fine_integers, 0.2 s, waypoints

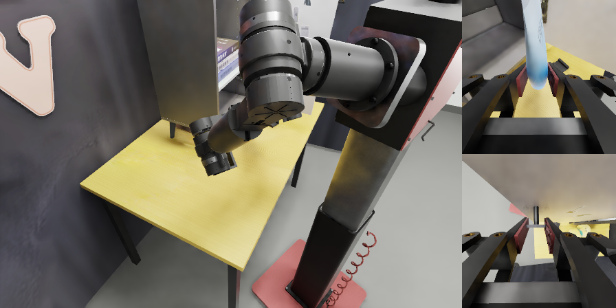R 380 -342 566, -11 32 -94, 95 31 0, 29. L 467 -64 230, 67 -42 -61, -54 -84 -2, 31. Camera -227 733 855, 56 -51 -66, -67 -74 0
38029,-34162,56617,-16649,-23047,-2910,2920,46659,-6362,23033,25191,-7491,12425,3148

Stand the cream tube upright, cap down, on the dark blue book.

38004,-34125,56708,-16730,-23020,-2867,1888,52396,-5376,34045,25996,-5782,12926,2502
